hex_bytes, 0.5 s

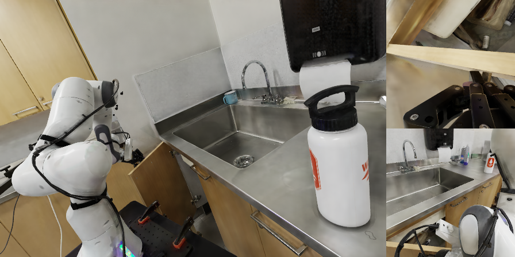R -483 467 1103, 58 65 49, -8 65 -76, 1. Camera 400, -10 31 95, 95 32 0

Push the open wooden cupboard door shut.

9A77E3B0B7758E5418FFF
